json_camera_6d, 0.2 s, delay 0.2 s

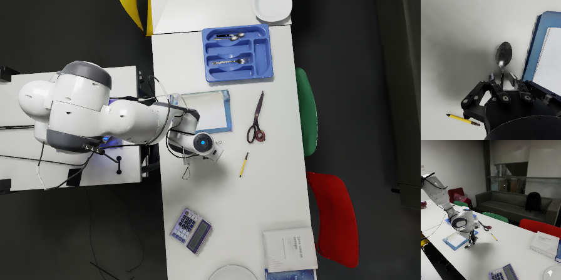R -35 32 1121, -2 6 100, -19 -98 6, 44. Camera 1136, 1 -6 -100
{"arm": {"position": [-0.035, 0.032, 1.121], "rotation": [-0.981, 0.191, -0.031, -0.192, -0.980, 0.060], "gripper": 0.044}}

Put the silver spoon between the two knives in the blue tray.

{"arm": {"position": [-0.037, 0.030, 1.122], "rotation": [-0.983, 0.183, -0.018, -0.184, -0.981, 0.062], "gripper": 0.004}}
